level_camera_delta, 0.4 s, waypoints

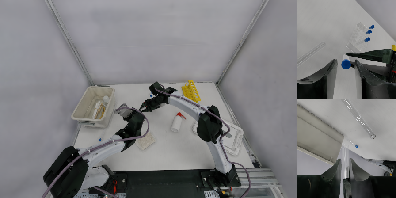R -56 666 449, -57 81 13, 42 42 -80, 10. L -83 641 421, -18 24 95, 75 -60 29, 27. Camera 802, -1 77 63, 100 2 0

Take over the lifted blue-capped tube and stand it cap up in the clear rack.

R500500500500499499524 L500501500500500500473
